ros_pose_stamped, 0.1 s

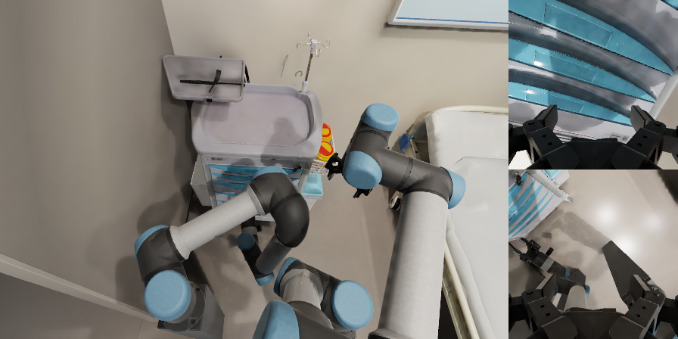R 317 -245 309, -2 -1 -100, -67 -75 2, 85. L 525 72 -205, 98 17 8, -14 93 -35, 85. Camera -119 31 1008, 57 0 -82, 4 -100 3
right_pose: {position: {x: 0.3174, y: -0.2449, z: 0.3089}, orientation: {x: 0.934, y: -0.356, z: -0.009, w: 0.007}}
right_gripper: {position: 0.0850}
left_pose: {position: {x: 0.5254, y: 0.0718, z: -0.2050}, orientation: {x: -0.178, y: 0.655, z: -0.065, w: 0.731}}
left_gripper: {position: 0.0849}

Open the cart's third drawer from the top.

right_pose: {position: {x: 0.3173, y: -0.2449, z: 0.3088}, orientation: {x: 0.934, y: -0.356, z: -0.009, w: 0.007}}
left_pose: {position: {x: 0.5131, y: 0.0679, z: -0.2221}, orientation: {x: -0.147, y: 0.665, z: -0.079, w: 0.728}}
